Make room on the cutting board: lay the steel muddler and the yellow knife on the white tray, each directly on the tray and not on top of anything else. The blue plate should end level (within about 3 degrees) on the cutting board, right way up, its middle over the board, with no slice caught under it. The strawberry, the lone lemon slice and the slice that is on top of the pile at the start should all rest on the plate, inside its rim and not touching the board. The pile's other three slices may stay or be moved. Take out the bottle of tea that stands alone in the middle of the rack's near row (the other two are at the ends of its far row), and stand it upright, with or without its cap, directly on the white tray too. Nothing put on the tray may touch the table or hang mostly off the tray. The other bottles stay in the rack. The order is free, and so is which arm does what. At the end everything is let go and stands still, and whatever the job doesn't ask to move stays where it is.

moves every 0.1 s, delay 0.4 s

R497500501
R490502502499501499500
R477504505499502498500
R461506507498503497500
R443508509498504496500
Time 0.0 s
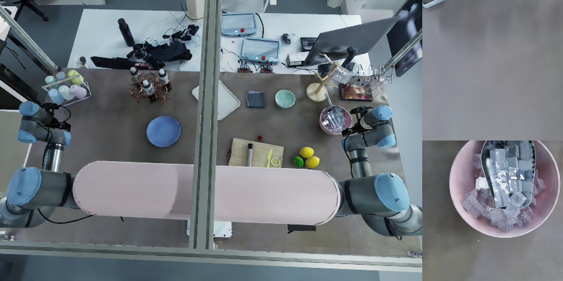C570 R696857389500600505598499521088 L270858395497600505600503500088

R426511509497505495500
R409513506497506494500
R394516502498507493500
R381517495498507493500
R370518487499508494500
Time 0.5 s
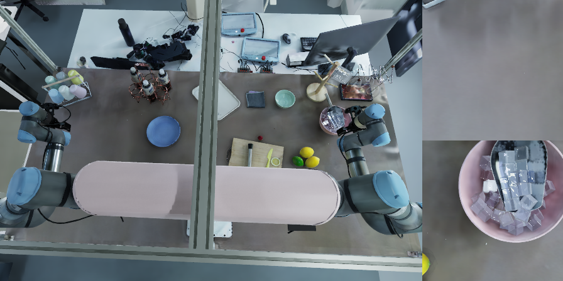C570 R688859390503600503598497518088 L270858395497600505600503500088

R398514487500506496500
R392514478501507497500
R387513469501507498500
R374513457502508499500
R399509463502507499500
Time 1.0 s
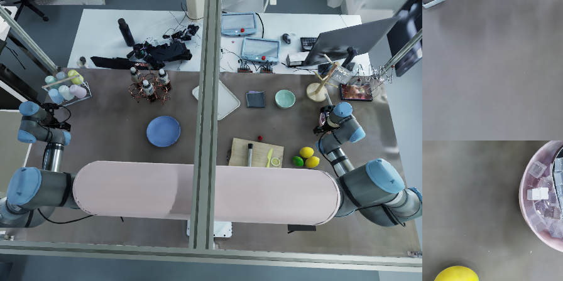C570 R657864392509600500599491511088 L270858395497600505600503500088

R394507454502507501500
R393504445502508502500
R387502434502509504500
R411500445501508503500
R412497440501508504500
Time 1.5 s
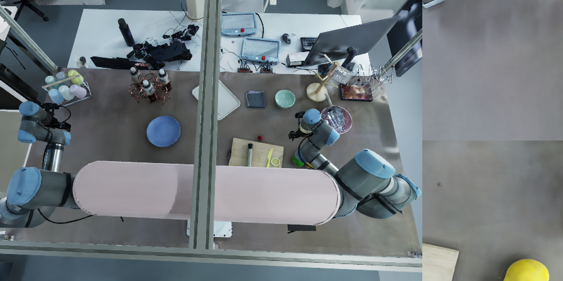C570 R623868384512599500599488504088 L270858395497600505600503500088

R416494436501509505500
R415491430500510506500
R419488428500510507500
R427486430499510507500
R438486438499509507500
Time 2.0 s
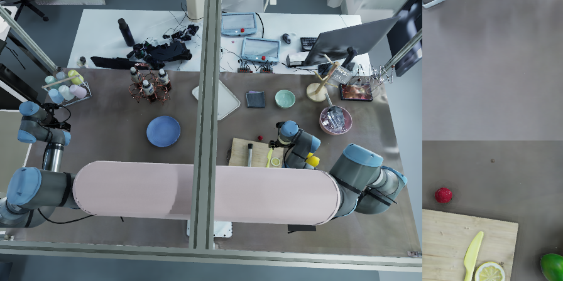C570 R593869369509600501599491495088 L270858395497600505600503500088

R451487448499507506500
R465489462499505504500
R478492475500503503500
R487495486
R493497493
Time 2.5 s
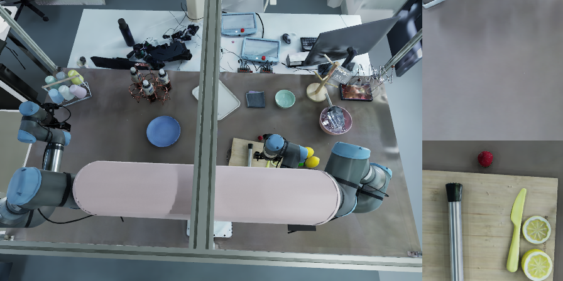C570 R571866351504600501599496486088 L270858395497600505600503500088

R496498497
R498499498
R498499499
hold
hold
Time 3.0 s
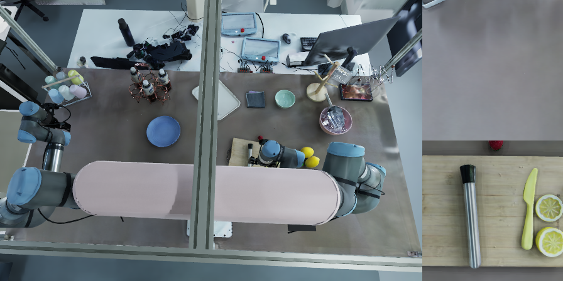C570 R563864342500600500598500482088 L270858395497600505600503500088

hold
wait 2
R498505503501500500464
R497510506502499499464
R495514509504499499464
R494518511505499499490
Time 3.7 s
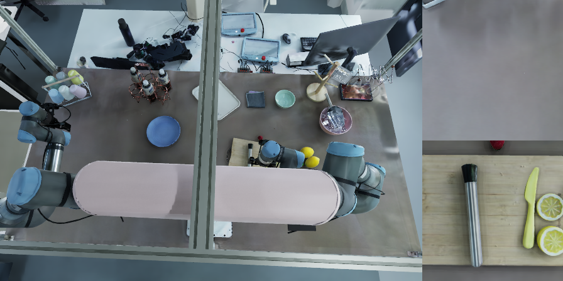C570 R562864342500600500598500481088 L270858395497600505600503500088

R493520512506499499479
R493521513506499499495
R493522513506499499500
R493522513506498499500
R494518510505499499500
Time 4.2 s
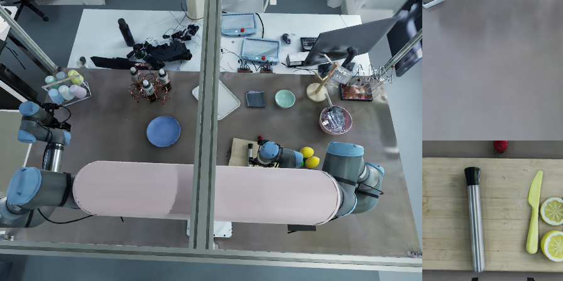C570 R561866344500600503598500482054 L270858395497600505600503500088

R494518510505498499500
R494518510505499499500
R494519511505498499500
R494520512505498499500
R493521513506498499500
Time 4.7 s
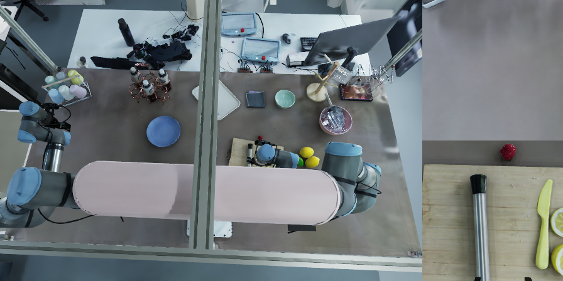C570 R559872348501600509599501484051 L270858395497600505600503500088

R493522513506498499500
R493522513506499499500
R493522513506499499500
R494518510505499499500
R494518510505499499500
